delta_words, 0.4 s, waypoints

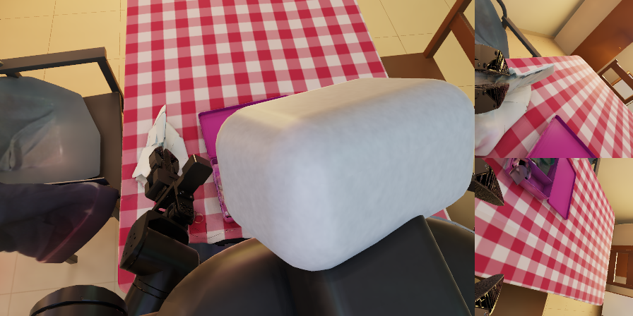R 469 660 362, -45 57 68, 84 1 55, 92. L -187 761 424, -22 39 89, 76 65 -9, 9. Camera 861, 0 88 47, 100 0 0

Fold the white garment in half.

L right 9 down 15 near 3 tipnear 1 tipleft 3 close 9
